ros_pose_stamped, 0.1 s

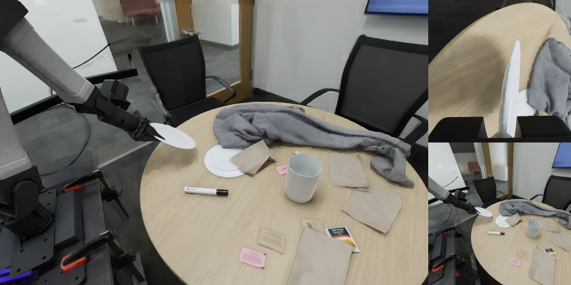R 334 183 118, 64 12 -76, 76 7 65, 6. Camera 239 -413 535, 35 70 -62, 86 -50 -8
pose: {position: {x: 0.3337, y: 0.1833, z: 0.1184}, orientation: {x: 0.622, y: 0.701, z: 0.277, w: 0.212}}
gripper: {position: 0.0059}

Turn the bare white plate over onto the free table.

pose: {position: {x: 0.3292, y: 0.1883, z: 0.0904}, orientation: {x: 0.598, y: 0.706, z: 0.293, w: 0.239}}
gripper: {position: 0.0039}
